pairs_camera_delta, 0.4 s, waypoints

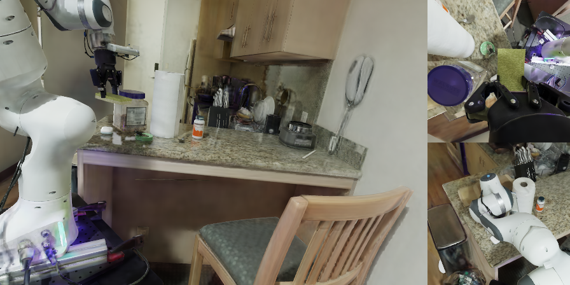R -400 -181 971, 4 98 21, -33 21 -92, 59. Camera 333, 15 -95 -28

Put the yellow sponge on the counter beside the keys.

position x=+3 y=+95 z=+0 rotation rx=+4.0 ry=-22.3 rz=-6.6 grip=-40
